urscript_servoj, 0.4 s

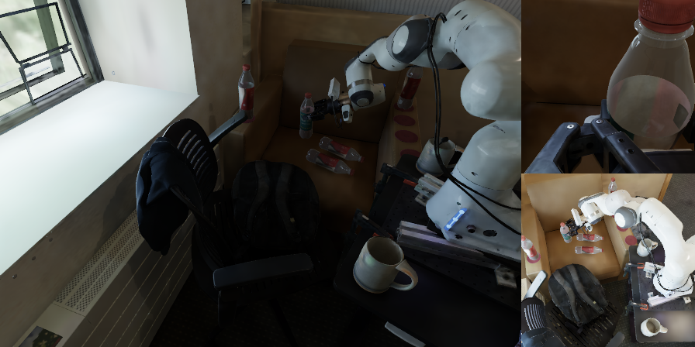R joints -52 81 9 -63 84 131 37, 645 -444 -95, 84 28 -46, 34 -94 6, 62. Camera 119 683 588, 43 -63 -65, -82 -57 1
servoj([-0.9104, 1.4113, 0.1620, -1.0965, 1.4584, 2.2891, 0.6485])
rq_move(74)

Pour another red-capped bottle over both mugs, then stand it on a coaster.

servoj([-0.9172, 1.0631, 0.0940, -1.4686, 1.3210, 2.1027, 0.6470])
rq_move(191)
